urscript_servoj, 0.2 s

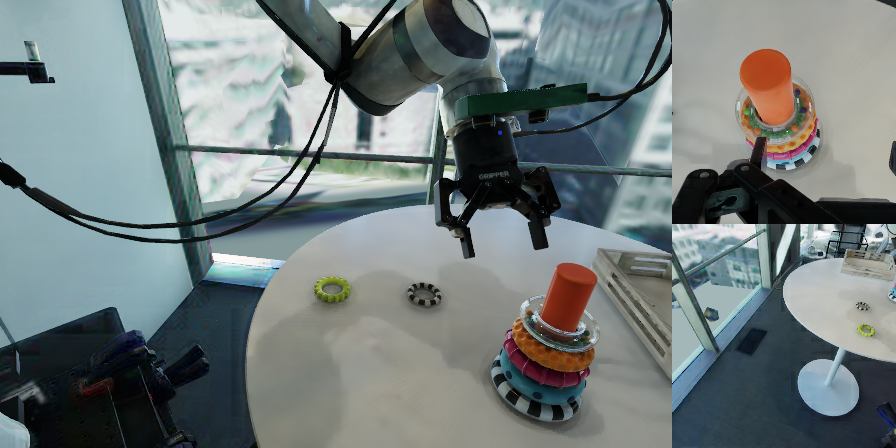R joints -9 33 -2 -89 -38 105 -49, 601 -269 181, -30 -57 -76, -83 55 -8, 88. Camera 200 -431 426, 55 69 -47, 78 -62 0
servoj([-0.1577, 0.5695, -0.0412, -1.5621, -0.6589, 1.8374, -0.8552])
rq_move(0)

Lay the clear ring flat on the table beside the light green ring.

servoj([-0.1641, 0.6425, -0.0485, -1.4716, -0.7058, 1.8283, -0.9564])
